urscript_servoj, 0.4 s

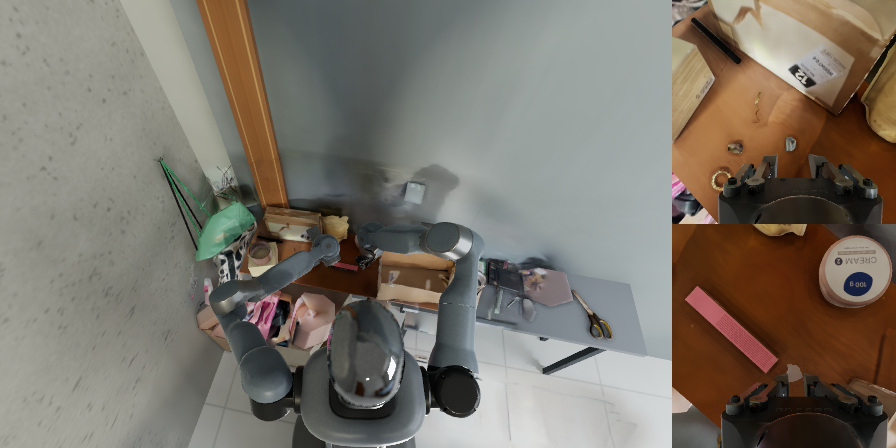R joints -134 -80 69 78 148 -39 20, 534 -47 34, 8 4 -100, 49 -87 0, 16. L joints -1 -58 44 -90 -129 4 -87, 577 162 48, 37 21 -90, 50 -87 0, 35. Camera -138 37 1373, 55 2 -83, 1 -100 -2
servoj([-2.3380, -1.4037, 1.2038, 1.3686, 2.5828, -0.6801, 0.3495]) # right
rq_move(215) # right
servoj([-0.0137, -1.0160, 0.7626, -1.5627, -2.2454, 0.0748, -1.5146]) # left
rq_move(169) # left

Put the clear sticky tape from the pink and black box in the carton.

servoj([-2.1509, -1.4403, 1.1331, 1.4344, 2.6892, -0.7262, 0.2882]) # right
rq_move(232) # right
rq_move(167) # left
